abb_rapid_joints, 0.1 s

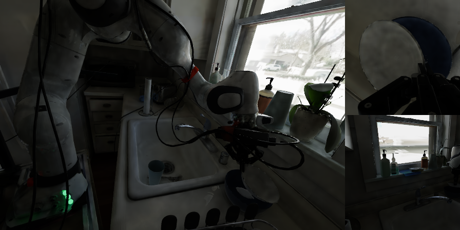R joints 8 22 -39 -114 1 143 -42, 554 -350 141, 6 -29 -96, -25 92 -30, 4. Camera 85 -500 506, 55 72 -42, 82 -56 11
MoveAbsJ [8.0,22.1,-39.1,-114.1,0.9,143.3,-42.3], vmax, fine, tool0;
g_MoveTo 4.1;

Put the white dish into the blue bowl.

MoveAbsJ [10.3,21.1,-40.3,-115.4,-1.0,144.6,-39.3], vmax, fine, tool0;
g_MoveTo 0.0;
